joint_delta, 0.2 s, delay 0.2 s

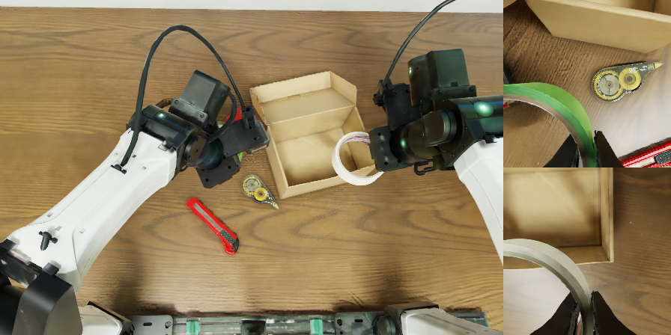R joints 4 83 74 -67 -3 -7, 299 -217 195, 25 6 -97, 20 -98 -1, 9. L joints -27 95 68 -44 16 36, 305 44 129, 16 -38 -91, -91 -40 1, 11. Camera 67 30 786, 33 -4 -94, -1 -100 3

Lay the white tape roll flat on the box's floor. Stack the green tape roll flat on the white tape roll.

R550579577523508514491 L500500500500501501489
